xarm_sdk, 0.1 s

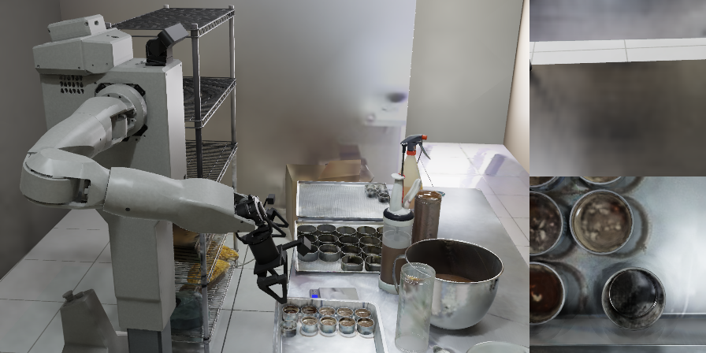R 531 -498 120, 39 3 -92, 7 -100 0, 89. L 447 237 -69, 93 -2 -38, -1 -100 1, 89. Camera 681 -1769 873, -14 93 -34, 99 15 0
right.set_servo_cartesian([531.0, -497.7, 120.0, -179.8, -23.3, 4.2])
right.set_gripper_position(836)
left.set_servo_cartesian([446.6, 236.9, -68.7, 178.1, -67.9, 1.0])
left.set_gripper_position(841)

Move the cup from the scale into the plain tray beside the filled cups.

right.set_servo_cartesian([520.8, -497.0, 128.6, -179.3, -26.5, 3.5])
right.set_gripper_position(850)
left.set_servo_cartesian([446.8, 236.6, -68.7, 178.1, -67.9, 0.9])
